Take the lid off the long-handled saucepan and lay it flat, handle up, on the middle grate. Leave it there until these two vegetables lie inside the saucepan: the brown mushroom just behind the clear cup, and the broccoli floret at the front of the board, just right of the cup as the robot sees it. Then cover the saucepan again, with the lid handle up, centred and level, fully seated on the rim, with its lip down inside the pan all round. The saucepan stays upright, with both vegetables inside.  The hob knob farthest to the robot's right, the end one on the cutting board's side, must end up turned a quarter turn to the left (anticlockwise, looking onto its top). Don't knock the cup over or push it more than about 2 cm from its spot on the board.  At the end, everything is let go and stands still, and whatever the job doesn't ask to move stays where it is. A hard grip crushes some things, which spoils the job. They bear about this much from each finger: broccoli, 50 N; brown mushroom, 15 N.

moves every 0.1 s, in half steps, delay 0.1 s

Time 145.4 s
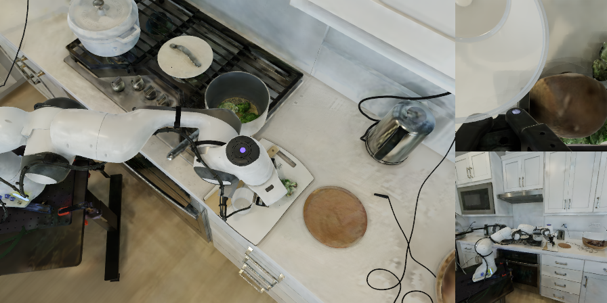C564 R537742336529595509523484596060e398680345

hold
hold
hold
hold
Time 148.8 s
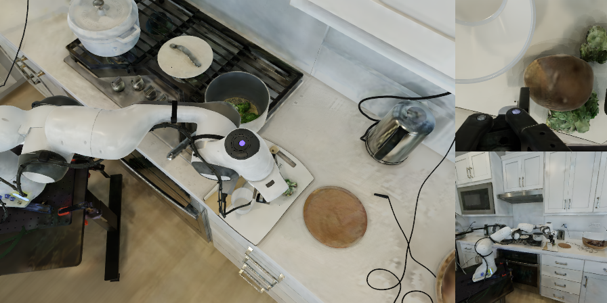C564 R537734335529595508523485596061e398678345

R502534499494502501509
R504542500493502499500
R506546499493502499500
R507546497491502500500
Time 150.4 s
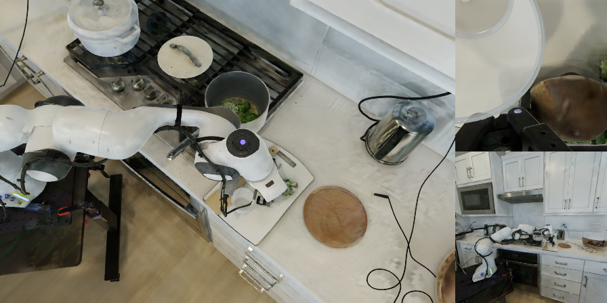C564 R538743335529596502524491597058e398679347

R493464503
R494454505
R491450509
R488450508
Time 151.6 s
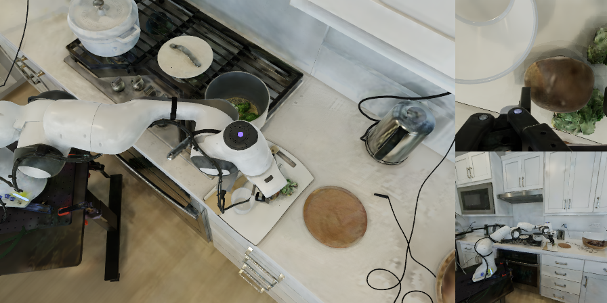C564 R537735335529596502523491597058e397674347

R502494504
R504496503
R505498502
R505500502
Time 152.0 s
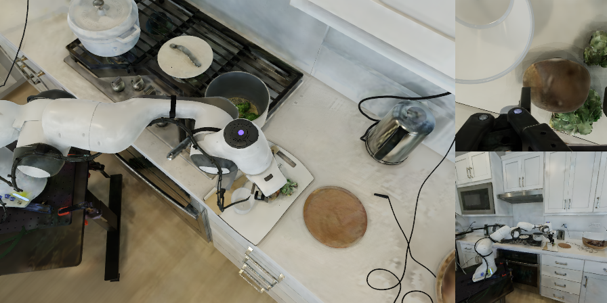C564 R536733335528596502524491597058e397674347

R505502502
R504504500
R504506500
R504506500
R506506499
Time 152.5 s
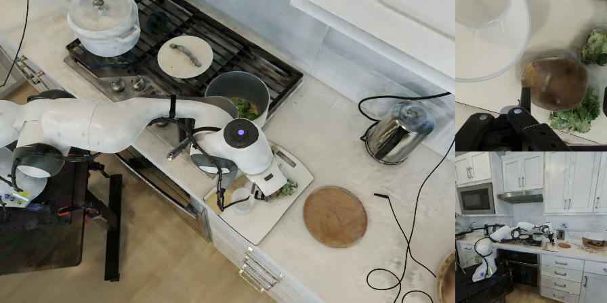C564 R536733335528596503524490597058e397674347

R506504499
R504502498
hold
hold
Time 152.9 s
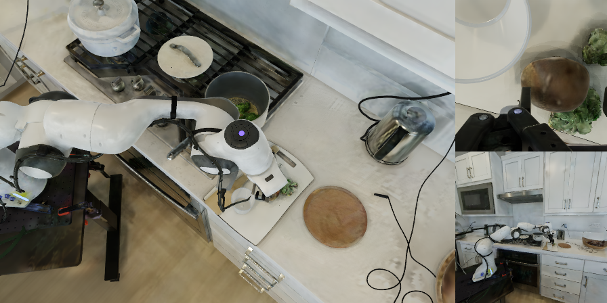C564 R536734335529596503524490597058e397675347

hold
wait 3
R498494496498490501511
R497488495496480500511
R496480491493464499509
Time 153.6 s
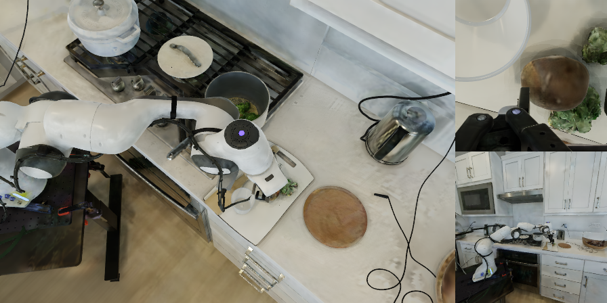C564 R537733335529596503523490597064e397675347

R495476489492454497500
R493478490492446497500
R492480493489444496500
R492486497488442497500
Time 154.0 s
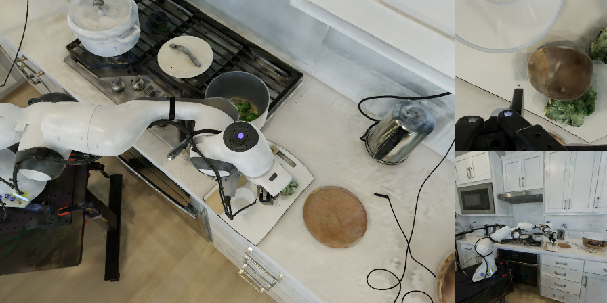C564 R537731334530595504504494600069e397675346

R490490503488440497500
R491490504486440498500
R490492503485440496500
R491492500483440497500
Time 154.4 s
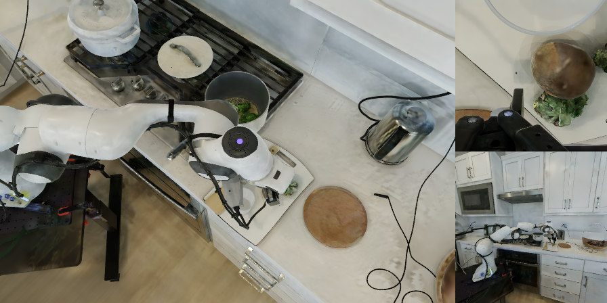C564 R537730334530595508477500597069e397675344

R492494497483440497500
R492494497480440496500
R495494498482442495500
R495496498482444495500
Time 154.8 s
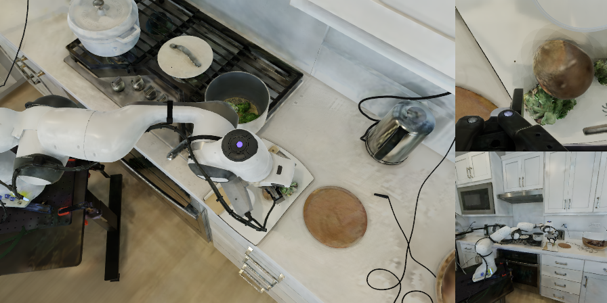C564 R536730334530595510451507587069e396675343

R495498498482446495500
R496498497485454496500
R496500497488462497500
R496500497490474498500
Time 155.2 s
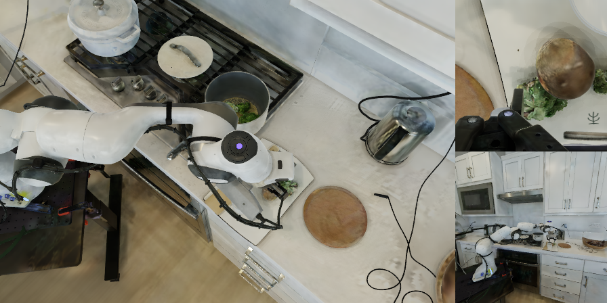C564 R536729334530595511433513573069e396675342

R498500496493482499500
R499500498495488498500
R499500498496490500500
R499500498496492500500
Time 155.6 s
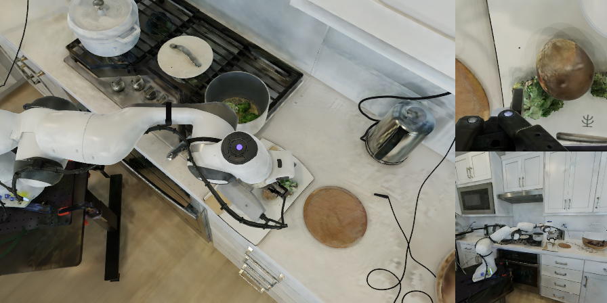C564 R536729334530595511429514569069e396675342

R499500498496492500500
R499500498497494499500
hold
hold
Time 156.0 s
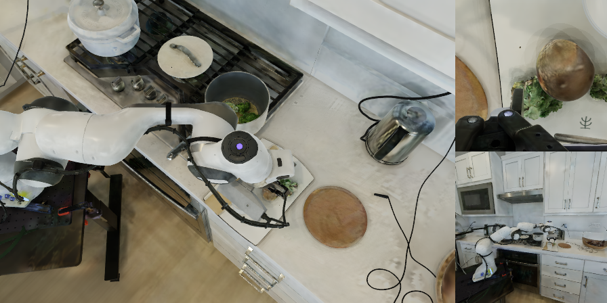C564 R536729334530595511427516567069e396675342

hold
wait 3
R503518501500498500500
R505534502500496500500
R508546503500494500500
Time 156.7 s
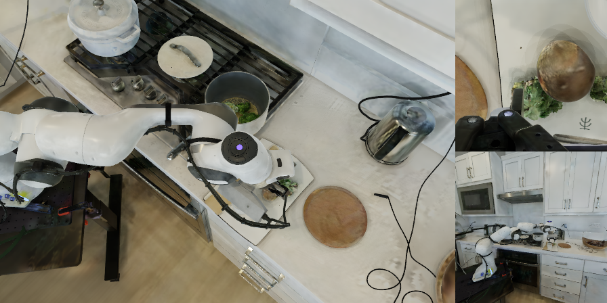C564 R535730334530595511426516566069e396676342

R510548502500494500500
R513538500
R517528499
R517520499
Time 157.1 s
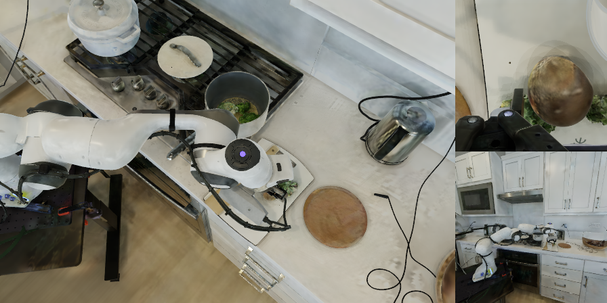C564 R535738334527596512424513564069e397679342

R517516499
R517508499
R515508499500500496500e506524504
R515510499
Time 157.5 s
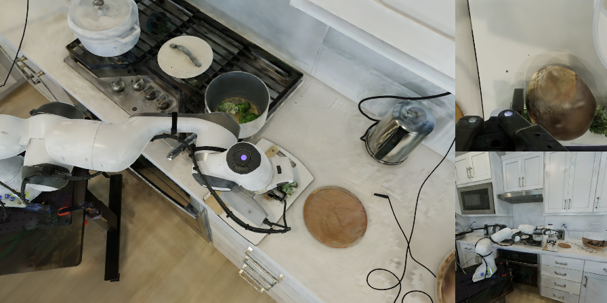C564 R535741334526596512424513563069e398681342

R515512499
R513510500
R513504500500500496475
R515498499500500496475e506518504
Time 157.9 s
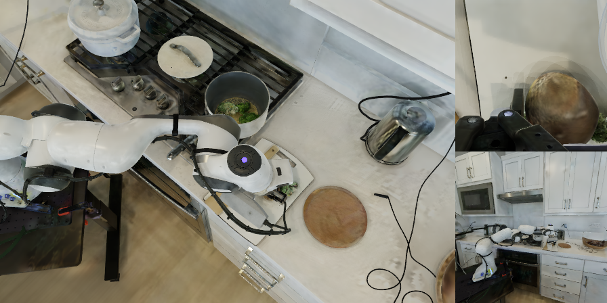C564 R535743334526596512423513563068e398682341

R516496501500500496478
R514496502500500496488
R509498505e504510503
R505498506
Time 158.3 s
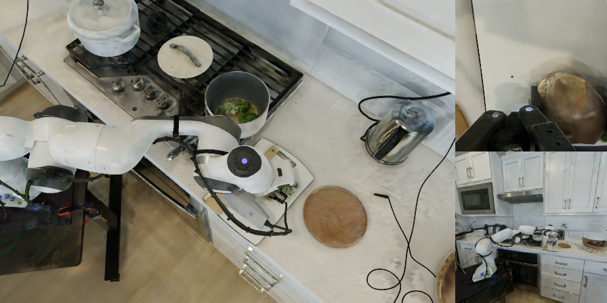C564 R536742333527595512424514563044e399684342

R504498503
hold
hold
hold
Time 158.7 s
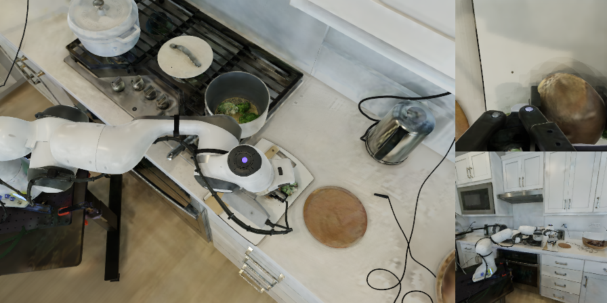C564 R537742334528595512424514563044e399685342

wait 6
R497494499
R497486499
R495478498
R493472499
R488466499
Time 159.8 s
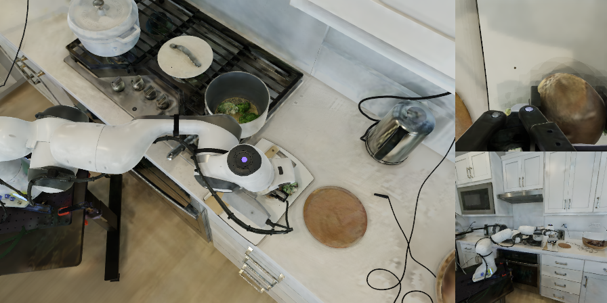C564 R537741334529595513424515563044e399684342

R482460500
R479456501
R474454501
R472468502501500506500
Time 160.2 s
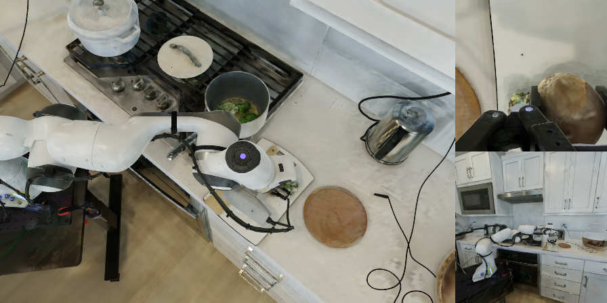C564 R538736334531594513424516563044e398683342

R474482501499500507500
R475494503499502507500
R477500502499502507500
R479502501501502506500
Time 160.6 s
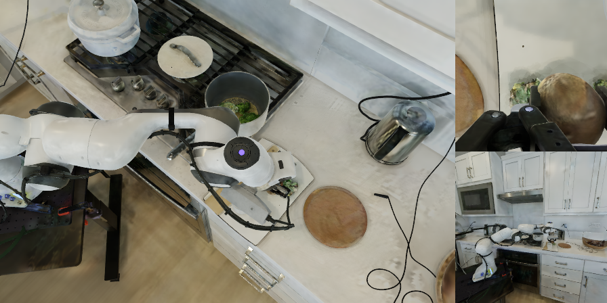C564 R537733334530594513424516563044e398680342

R480500501
R482502500
R484508503
R487520506
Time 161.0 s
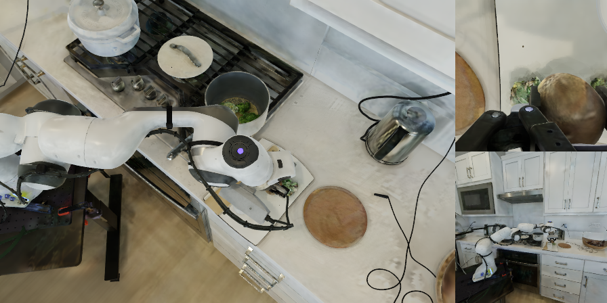C564 R536730333530595512424516563044e397677341

R493524508
R496522506
R502514504
R507504501
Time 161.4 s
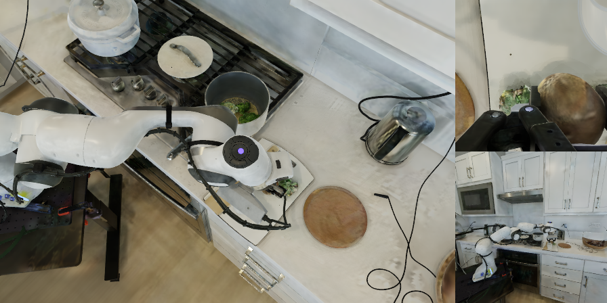C564 R534733334527595513424513563044e396675341

R508496498
R508494498
R506494499
R504496500
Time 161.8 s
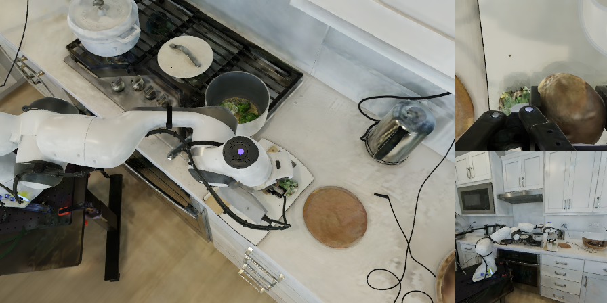C564 R534733334528595512424514563044e396675341

R504498500
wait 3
R497482504
R495462507498500501500
R485428516
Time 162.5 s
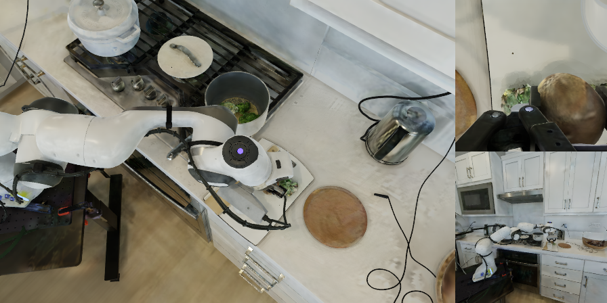C564 R534732334528595512424515563044e396675341

R474400524495500503500
R463382538493500503500
R455374546491500504500
R455384555487502502500
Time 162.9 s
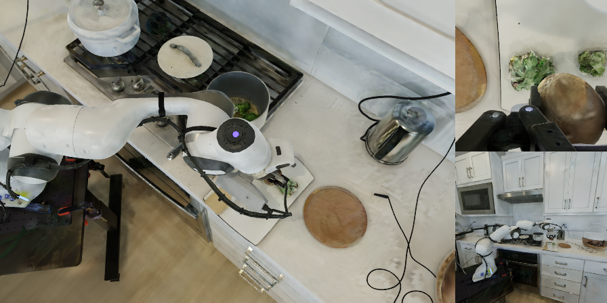C564 R534717338532594512425518564044e394669343

R455400559483502501500
R456426561480502501500
R457446563480504501500
R455468564482504504500
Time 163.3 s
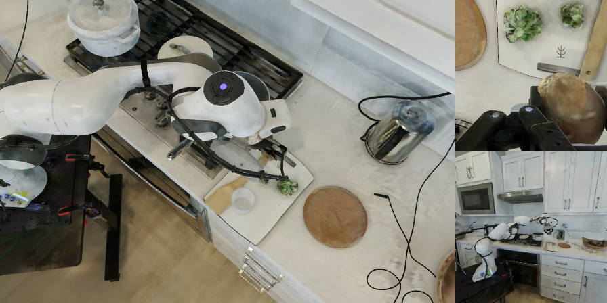C564 R532700349535593508426523563044e390660348

R455482564485504505500
R453500564487504511500
R451512564489502514500
R449522564491502518500
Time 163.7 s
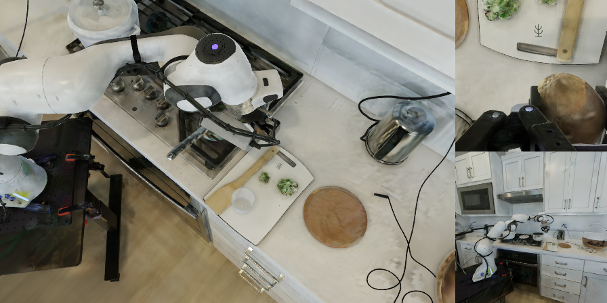C564 R527695362534594505426524562044e386653353

R444528564492502520500
R442528563492502521500
R442526563492502521500
R440524564492502521500
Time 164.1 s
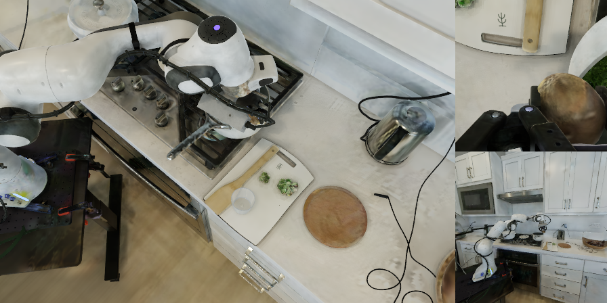C564 R522698374527596505424518562044e386653357

R442522565492502521500
R445522566492502521500
R448524567492500521500
R458540556492500521500
